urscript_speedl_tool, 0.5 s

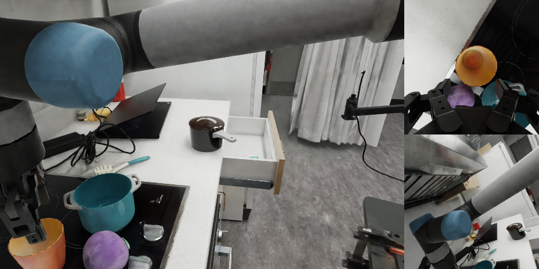R -251 289 294, -4 99 11, -40 -12 91, 66. Camera 614, 0 45 89, 100 0 0

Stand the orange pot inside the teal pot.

speedl(in_tool([0.000, -0.002, 0.000, 0.00, 0.00, 0.00]), a=5)
rq_move(55)
